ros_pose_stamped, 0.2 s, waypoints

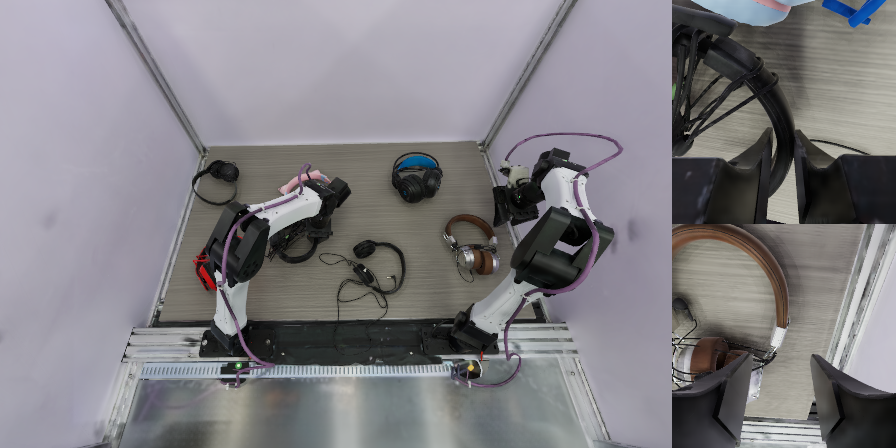R 318 -478 114, 26 3 -97, 8 -100 -1, 50. L 307 94 42, 23 19 -95, 4 -98 -18, 15. Camera -117 14 855, 51 2 -86, -1 -100 -2
right_pose: {position: {x: 0.3176, y: -0.4781, z: 0.1137}, orientation: {x: -0.991, y: -0.036, z: -0.131, w: 0.011}}
right_gripper: {position: 0.0497}
left_pose: {position: {x: 0.3074, y: 0.0943, z: 0.0421}, orientation: {x: -0.989, y: -0.010, z: -0.118, w: 0.093}}
left_gripper: {position: 0.0149}

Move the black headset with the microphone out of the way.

right_pose: {position: {x: 0.3178, y: -0.4782, z: 0.1140}, orientation: {x: -0.991, y: -0.036, z: -0.132, w: 0.012}}
right_gripper: {position: 0.0495}
left_pose: {position: {x: 0.3103, y: 0.1008, z: 0.0429}, orientation: {x: -0.987, y: -0.014, z: -0.123, w: 0.107}}
left_gripper: {position: 0.0000}
